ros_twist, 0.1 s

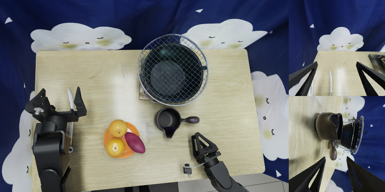R 244 -236 100, 91 29 -30, 28 10 95, 55. L 440 219 210, 93 -2 -36, -2 -100 0, 99. Camera 334 26 733, 14 -12 -98, -9 -99 10

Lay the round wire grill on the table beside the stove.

right_twist: {linear: {x: 0.064, y: 0.115, z: 0.160}, angular: {x: 0.05, y: 0.08, z: -0.41}}
right_gripper: {position: 0.063}
left_twist: {linear: {x: 0.000, y: 0.000, z: 0.000}, angular: {x: 0.00, y: 0.00, z: 0.00}}
left_gripper: {position: 0.099}
